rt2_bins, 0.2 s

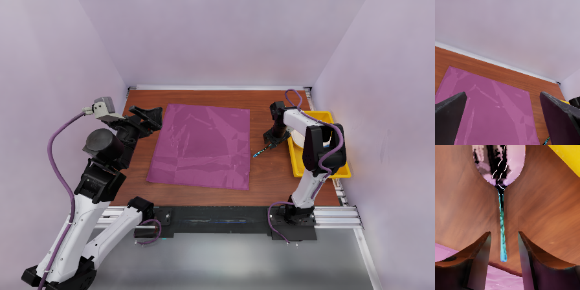R 342 -260 30, 8 -14 -99, -82 -57 1, 33. L 265 233 382, 100 -9 1, -8 -87 49, 87. Camera -110 11 853, 48 -1 -88, 0 -100 0

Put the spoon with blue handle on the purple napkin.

0 128 128 124 128 129 128 163 128 128 128 128 128 128 2
